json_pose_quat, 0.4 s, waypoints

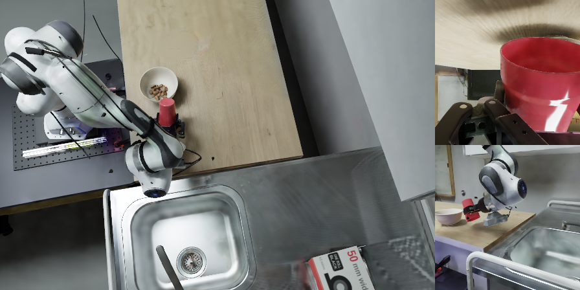R 374 -132 84, 19 90 -38, -97 22 3, 67. Camera 456 -682 1342, 6 30 -95, 98 -19 0
{"arm": {"position": [0.374, -0.132, 0.084], "rotation": [0.426, -0.511, 0.656, 0.357], "gripper": 0.067}}

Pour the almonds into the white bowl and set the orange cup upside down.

{"arm": {"position": [0.373, -0.144, 0.065], "rotation": [0.438, -0.516, 0.643, 0.358], "gripper": 0.027}}
